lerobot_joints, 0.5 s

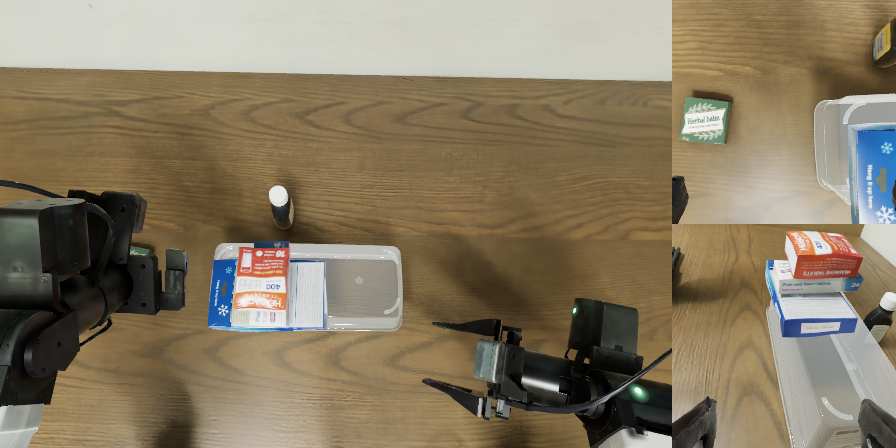R joints -10 63 37 -53 -72 -89, 198 -125 190, 23 92 -31, 97 -19 16, 66. L joints -1 69 68 -58 0 2, 297 251 223, 51 0 -86, -2 -100 -1, 94. Camera 160 4 765, 34 1 -94, 3 -100 0
{"right_j1.pos": -10.1, "right_j2.pos": 62.7, "right_j3.pos": 37.2, "right_j4.pos": -53.2, "right_j5.pos": -71.8, "right_j6.pos": -89.5, "right_grip.pos": 70, "left_j1.pos": -0.7, "left_j2.pos": 69.0, "left_j3.pos": 68.5, "left_j4.pos": -58.2, "left_j5.pos": 0.5, "left_j6.pos": 1.6, "left_grip.pos": 99}

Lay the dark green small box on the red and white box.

{"right_j1.pos": -10.1, "right_j2.pos": 62.7, "right_j3.pos": 37.2, "right_j4.pos": -53.2, "right_j5.pos": -71.8, "right_j6.pos": -89.5, "right_grip.pos": 69, "left_j1.pos": 14.0, "left_j2.pos": 74.0, "left_j3.pos": 57.8, "left_j4.pos": -44.8, "left_j5.pos": 10.9, "left_j6.pos": 18.7, "left_grip.pos": 100}
